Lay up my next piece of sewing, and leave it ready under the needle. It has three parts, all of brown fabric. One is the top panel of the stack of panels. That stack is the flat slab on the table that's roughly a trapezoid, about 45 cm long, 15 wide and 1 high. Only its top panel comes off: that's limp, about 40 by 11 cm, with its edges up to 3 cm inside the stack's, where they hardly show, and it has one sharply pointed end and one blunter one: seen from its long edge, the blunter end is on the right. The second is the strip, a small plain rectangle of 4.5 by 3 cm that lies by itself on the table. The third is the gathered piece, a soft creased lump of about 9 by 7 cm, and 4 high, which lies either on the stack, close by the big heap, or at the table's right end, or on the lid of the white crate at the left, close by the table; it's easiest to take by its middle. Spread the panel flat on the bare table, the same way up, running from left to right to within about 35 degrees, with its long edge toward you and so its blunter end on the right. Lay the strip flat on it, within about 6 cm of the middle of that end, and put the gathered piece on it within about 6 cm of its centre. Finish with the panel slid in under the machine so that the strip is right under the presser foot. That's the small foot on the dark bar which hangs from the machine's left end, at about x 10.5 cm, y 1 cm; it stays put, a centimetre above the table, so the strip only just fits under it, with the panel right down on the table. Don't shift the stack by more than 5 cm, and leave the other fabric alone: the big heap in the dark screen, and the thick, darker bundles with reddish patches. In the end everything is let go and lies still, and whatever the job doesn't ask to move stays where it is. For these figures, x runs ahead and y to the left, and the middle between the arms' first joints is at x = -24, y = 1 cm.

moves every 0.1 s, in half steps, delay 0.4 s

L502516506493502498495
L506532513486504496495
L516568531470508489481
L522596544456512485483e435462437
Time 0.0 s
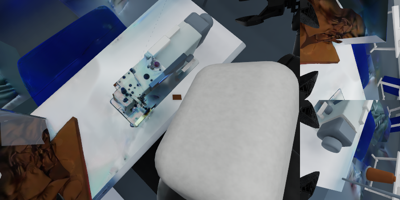C578 R585661375421558521525500597093e622644280 L414661202469555578593501536092e515645147

L531610560452518484471e394460438
L535620559447520482479
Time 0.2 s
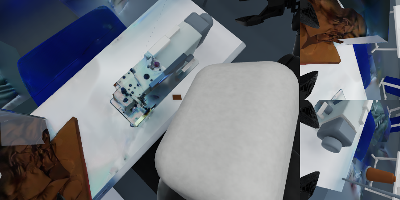C578 R585661375421558521525500597093e622644280 L414663203470558576593501536091e514645146

L535622559445520482470
L530620556443520480479
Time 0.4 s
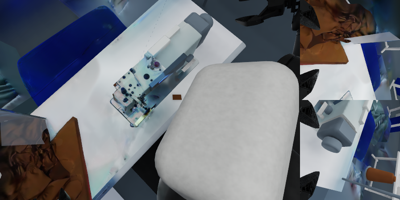C578 R585661375421558521525500597093e622644280 L414668204472565571593502536086e512643144

L520604541453516485480
L507588526462510493489
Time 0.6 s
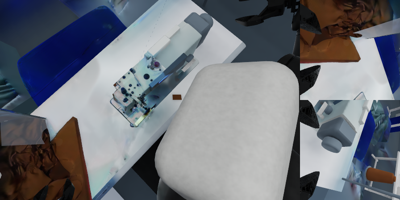C578 R585661375421558521525500597093e622644280 L415679209478577559595502532071e502639137

L505562515475506495491
L502540509483504496495
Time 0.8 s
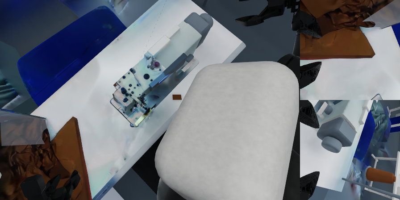C578 R585661375421558521525500597093e622644280 L419695215489591540597501525050e482637138

L501520502490502498500
L508512503
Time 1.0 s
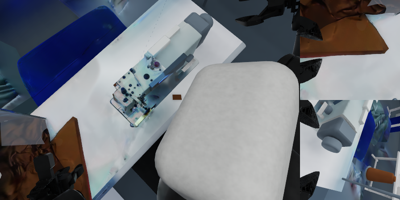C578 R585661375421558521525500597093e622644280 L421704218495597526598500521039e468636144

L504504502
hold
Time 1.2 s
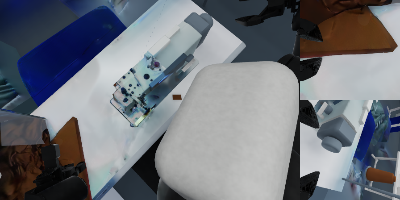C578 R585661375421558521525500597093e622644280 L421710219496598518598500519034e463638149

hold
L500504500
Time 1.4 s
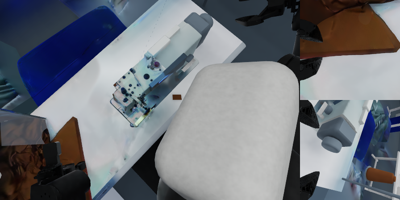C578 R585661375421558521525500597093e622644280 L421711220497599515598500518033e463639152

L500508500
L500508500500498500500
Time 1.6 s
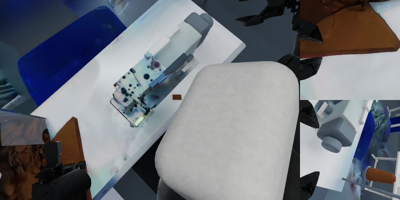C578 R585661375421558521525500597093e622644280 L421712220497599515598500518033e463640152

L500508500
L499508498
L497508500497498500500
L499508498
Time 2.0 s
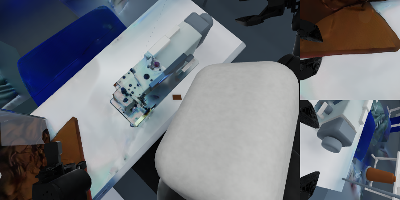C578 R585661375421558521525500597093e622644280 L421712220497599515598500518033e464640152

L501508502e513514510
L500510500e518516508
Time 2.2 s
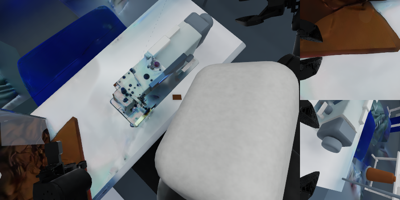C578 R585661375421558521525500597093e622644280 L421713220497599515598500519033e464640152

L504514499
L500510497
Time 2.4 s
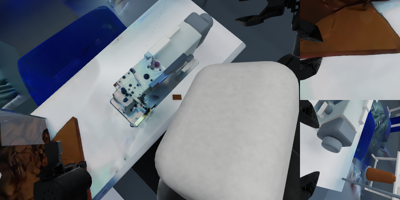C578 R585661375421558521525500597093e622644280 L421714220497599514598500520033e464641153

L499508498
L499510498
